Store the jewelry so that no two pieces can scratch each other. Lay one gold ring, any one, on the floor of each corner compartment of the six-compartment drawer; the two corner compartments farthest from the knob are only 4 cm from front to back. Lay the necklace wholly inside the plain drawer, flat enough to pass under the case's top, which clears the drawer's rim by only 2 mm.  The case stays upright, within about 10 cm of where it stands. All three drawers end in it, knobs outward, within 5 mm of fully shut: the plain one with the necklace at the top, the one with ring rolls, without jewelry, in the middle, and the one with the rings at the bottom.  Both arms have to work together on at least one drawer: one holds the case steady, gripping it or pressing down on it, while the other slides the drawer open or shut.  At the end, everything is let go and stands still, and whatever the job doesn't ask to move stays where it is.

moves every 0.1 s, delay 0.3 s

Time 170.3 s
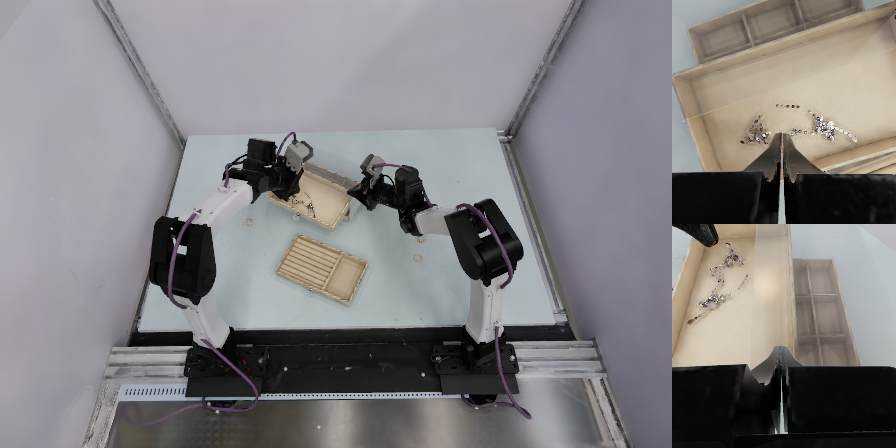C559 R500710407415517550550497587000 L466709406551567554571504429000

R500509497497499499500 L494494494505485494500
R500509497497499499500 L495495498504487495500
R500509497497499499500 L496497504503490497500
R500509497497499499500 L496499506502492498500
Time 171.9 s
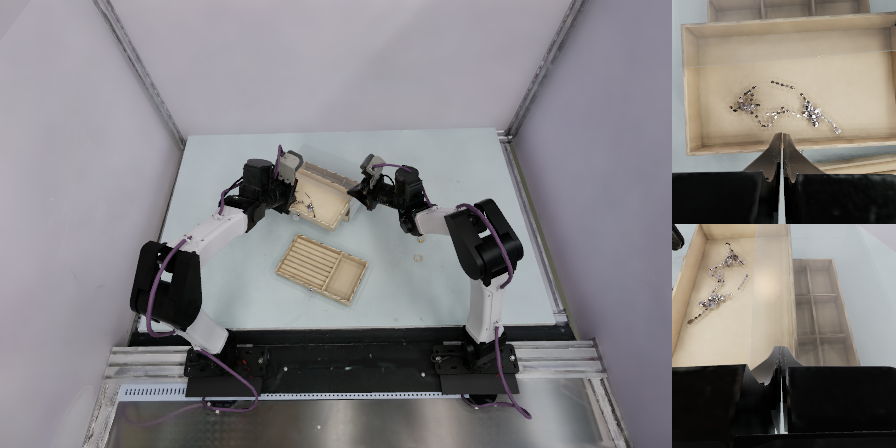C559 R500710407415517550550497587000 L464707400543559568584501446000

R500509497497499499500 L500503499
R500509497497499499500 L500503499
R500509497497499499500 L500503499
R500509497497499499500 L500504508
R500509497497499499500 L501505516
R500509497497499499500 L502505525499499500500
R500509497497499499500 L504497532
R500509497497499499500 L502489534504499499500
R499509496497499499500 L500488531504498498500
R500508497497499499500 L497492525503498499500
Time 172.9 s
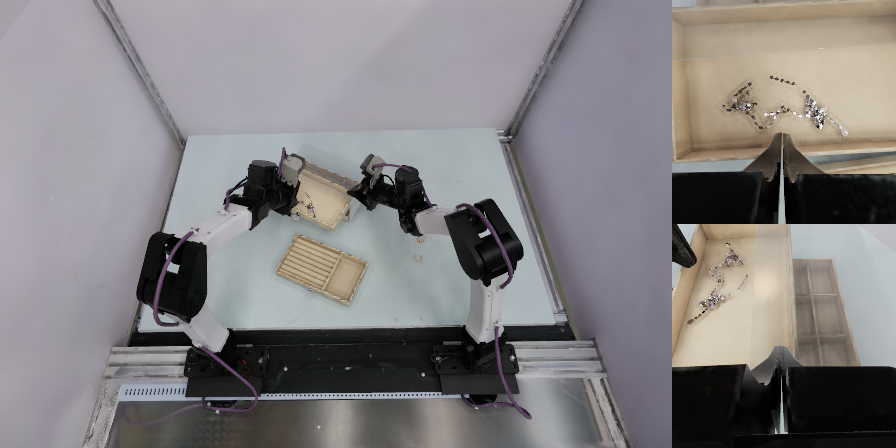C559 R500710407415517550550497587000 L464713402542564565584500446000

R500509497497499499500 L496496521502498499500
R500509497497499499500 L495497519501498499500
R500509497497499499500 L495497518
R500508497497499500500 L496492517502498499500
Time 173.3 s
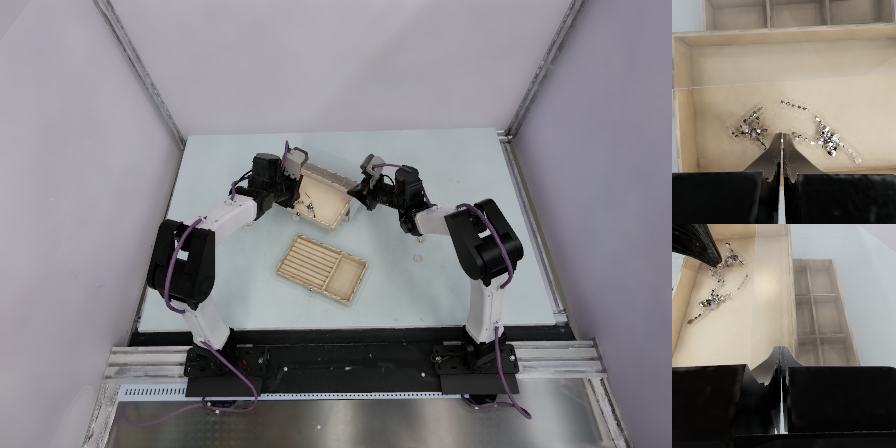C559 R500710407415517550550497587000 L465715407541564565585499447000

R500509497497499499500 L497489514503499499500
R499509497497499499500 L498485513504499499500
R499509496497499499500 L498485512504499499500
R500509497497499499500 L498485512504499499500
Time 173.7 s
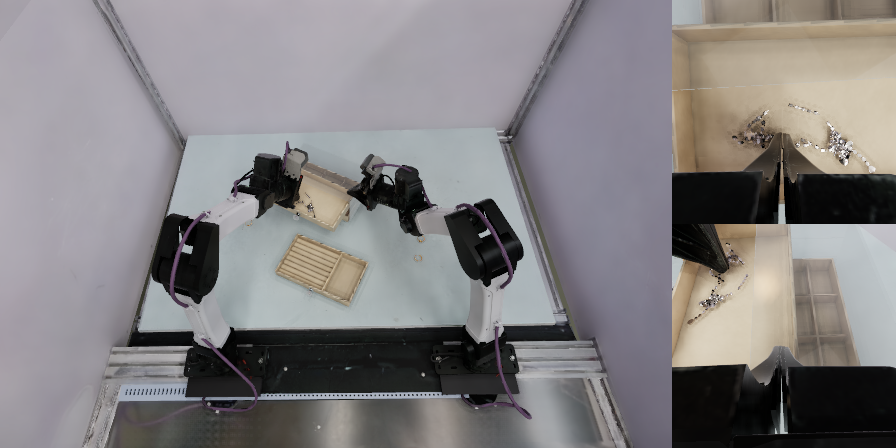C559 R500710407415517550550497587000 L464718409540566564585499448000

R500509497497499499500 L498486511504499499500
R500508497497499500500 L497487510503499499500
R500509497497499500500 L497493506
R500509497497499499500 L498498502
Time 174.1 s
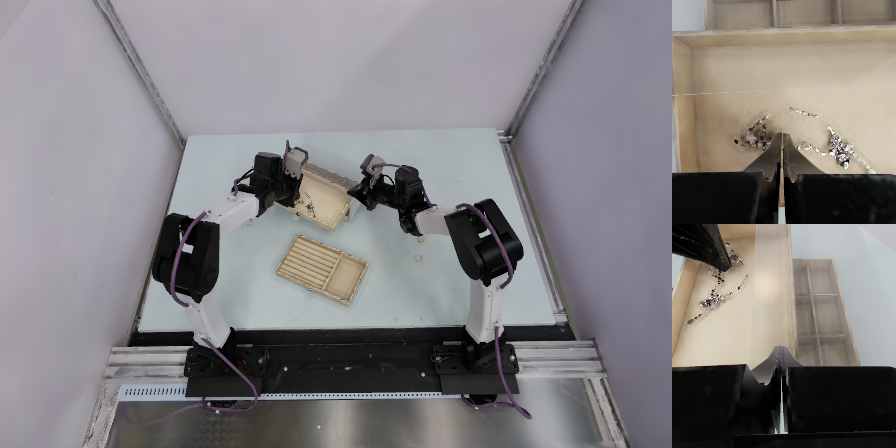C559 R500710407415517550550497587000 L465717410540565565585499448000

R500509497497499499500
R499509496497499499500 L501502498
R499509497497499499500 L501502498
R499509497497499499500 L501502498
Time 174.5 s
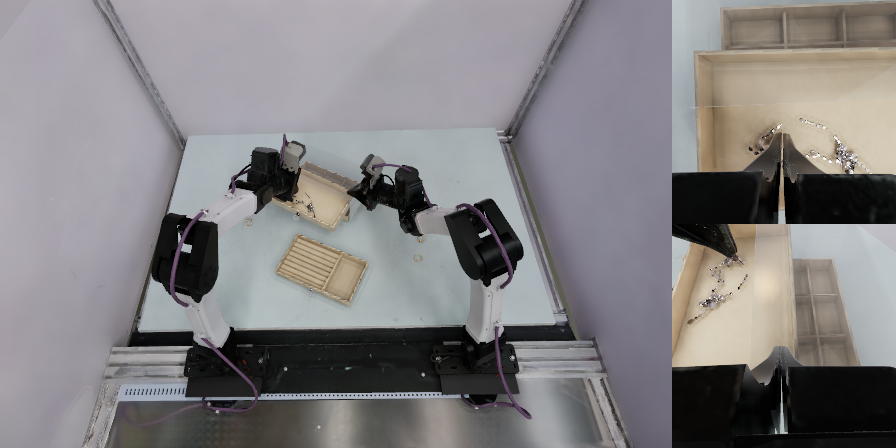C559 R500710407415517550550497587000 L464714413540563567586500449000

R500509497497499499500 L501502498
R500508497497499499500 L501502498
R500509497497499499500 L500502498
R500509497497499499500 L500502498
R500508497497499500500 L501502498
R500509497497499499500
R500509497497499499500
R499509496497499499500 L498501501
R500509497497499499500 L496501503500499500500
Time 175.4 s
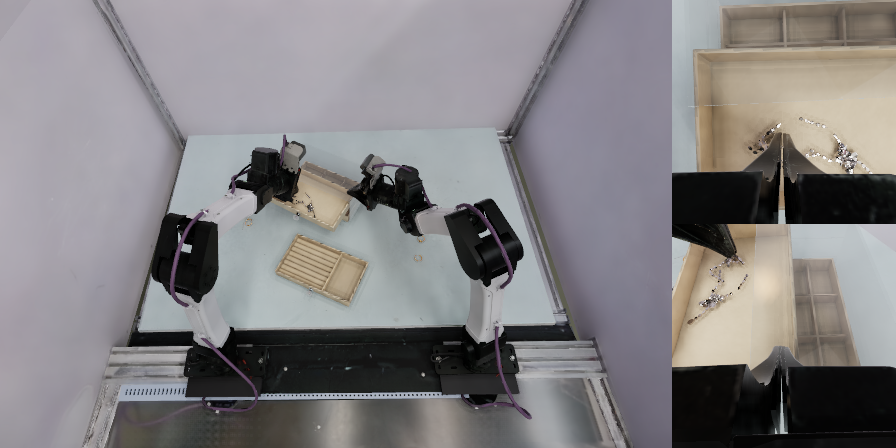C559 R500710407415517550550497587000 L464714413540563567586500449000

R500509497497499499500 L494500505
R500509497497499499500 L491499507501498500500
R500509497497499499500 L489497509501497499500
R500508497497499500500 L489496510502497499500
R500509497497499499500 L490494510502497499500
R499509496497499499500 L491494510502498499500
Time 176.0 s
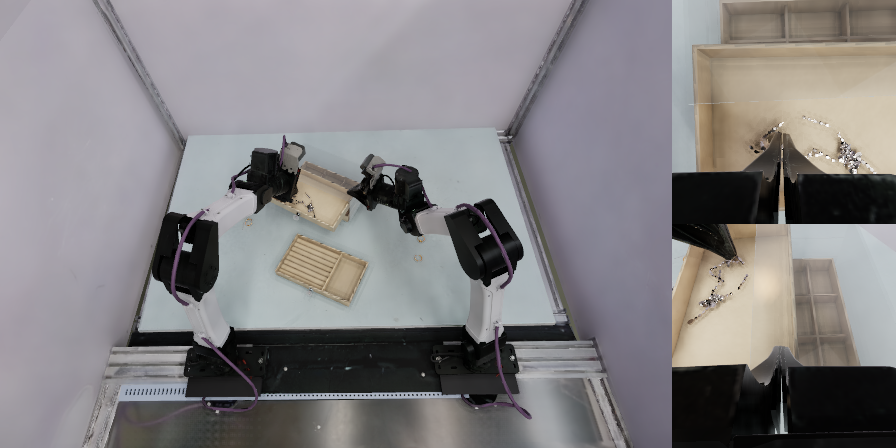C559 R500710407415517550550497587000 L462716413539564566587499450000

R499509496497499499500 L491493511502498499500
R500509497497499499500 L490494511502498499500
R500509497497499499500 L490495510502497500500
R500509497497499500500 L490496509502497500500
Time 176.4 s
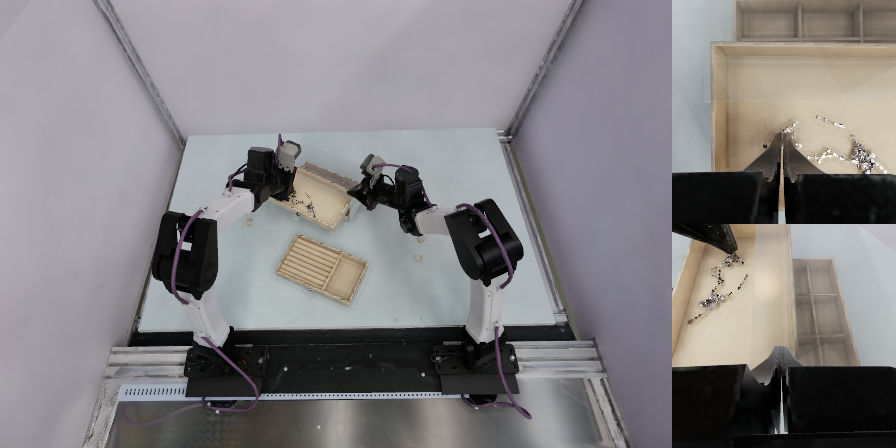C559 R500710407415517550550497587000 L460716414538564567588499452000

R500509497497499500500 L491495509502497500500
R500509497497499499500 L490495510502497500500
R499509496497499499500 L491494510502497500500
R499509496497499499500 L493495508
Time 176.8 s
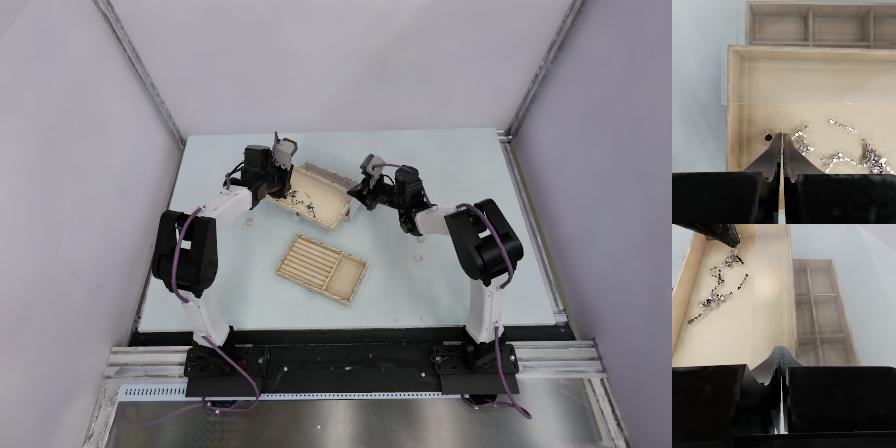C559 R500710407415517550550497587000 L458715416537564568588499453000

R500509497497499499500 L495496505
R500509497497499499500 L496496504
R500509497497499499500 L496496504
R500508497497499500500 L496496504
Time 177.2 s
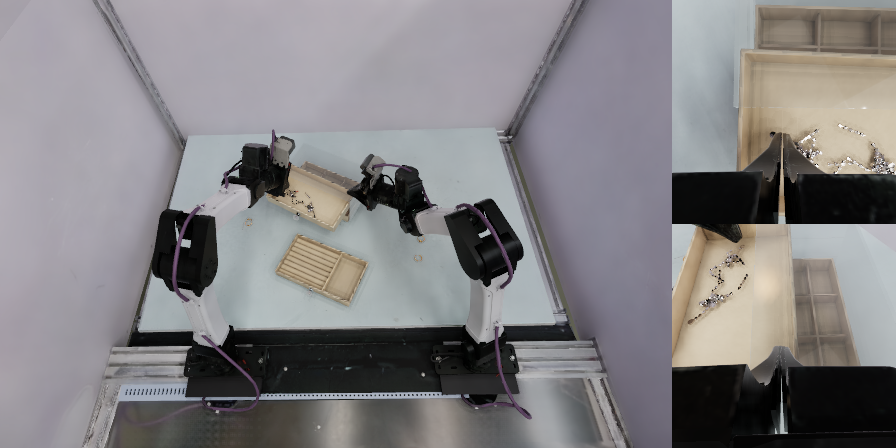C559 R500710407415517550550497587000 L456715418536563569589499454000

R500509497497499499500 L496497503
R500509497497499499500 L497498502
R499509496497499499500
R500509497497499499500
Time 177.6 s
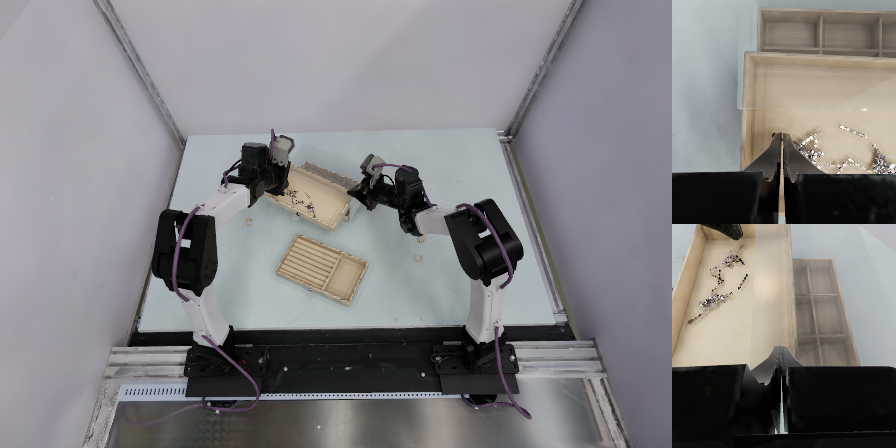C559 R500710407415517550550497587000 L456714418535563569589499455000

R500508497497499499500
R500509497497499499500
R500509497497499499500
R500509497497499499500 L499487495503500499514
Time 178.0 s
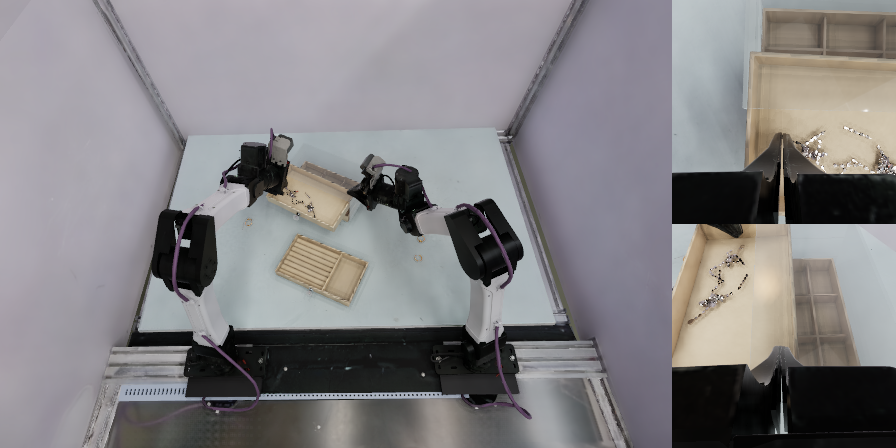C559 R500710407415517550550497587000 L455714419535563570590500456000

R500509497497499499500 L498475489505500498506
R499509496497499499500 L498472476508501498510
R499509496497499499500 L499471462510501497500
R500508497497499500500 L502481452510501496521
R501509497497499499500 L506490451510502496516
R500509497497499499500 L511497450510502495528
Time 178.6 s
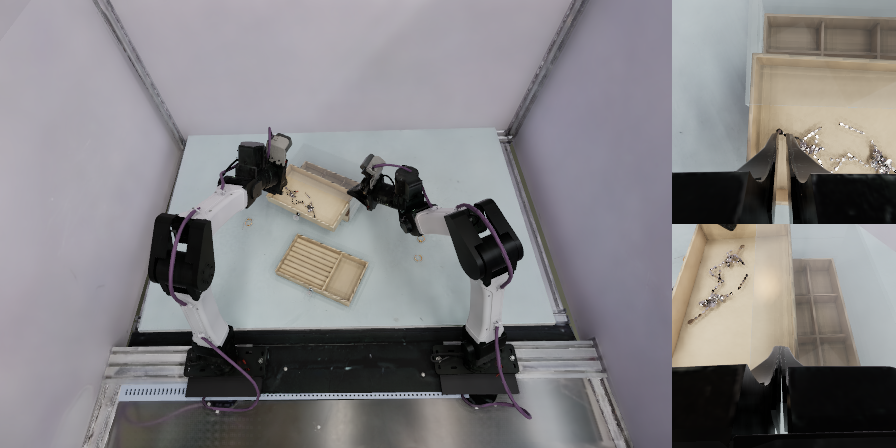C559 R500710407415517550550497587000 L455710416535560572590501456007

R499509496497499499500 L514500447510503495517
R499508497497499500500 L516505450507503495520
R500509497497499499500 L515509457505503496509
R500509497497499499500 L514516470501503497507
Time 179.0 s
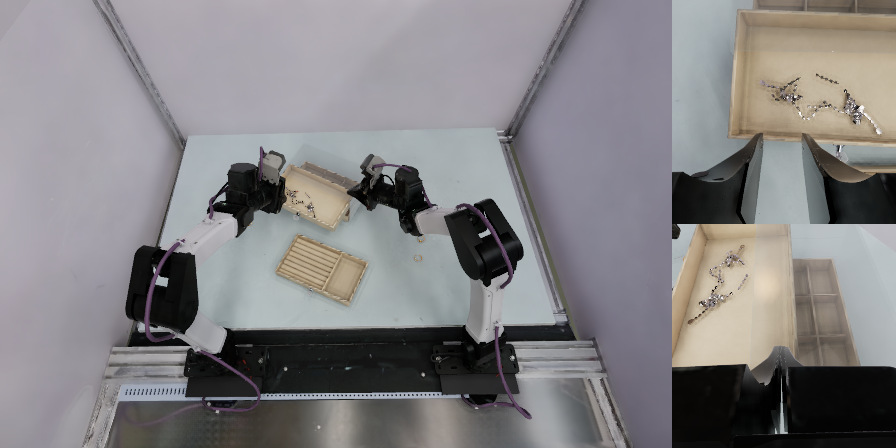C559 R500710407415517550550497587000 L454708400537554575589502455036

R500509497497499499500 L513524477497503499500
R500509497497499499500 L510522484496502500500
R500509497497499499500 L509518488497502500500
R500509497497499499500 L506516490
